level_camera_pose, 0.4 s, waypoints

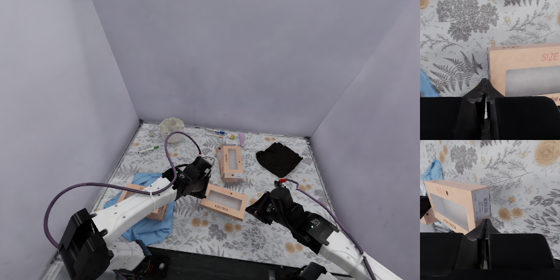R 177 667 232, -37 71 60, 73 62 -29, 0. L -8 676 299, 31 86 40, 91 -16 -37, 0. Camera 805, 2 75 66, 100 -3 0
R544667308463571560573562471000 L498669325531586540591484463000

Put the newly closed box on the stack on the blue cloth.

R521649312454565560568570476000 L485652321544583534586472456000
